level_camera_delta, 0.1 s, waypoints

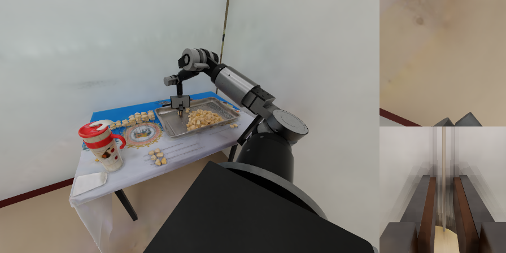R -70 542 896, 0 100 0, -98 1 -19, 9. L -589 252 -302, 3 100 0, 82 -2 -57, 74. Base. Head -55 36. Camera 556, 0 59 81, 100 0 0

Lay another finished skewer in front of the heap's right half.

R500502500500500500498 L500500500 E502500
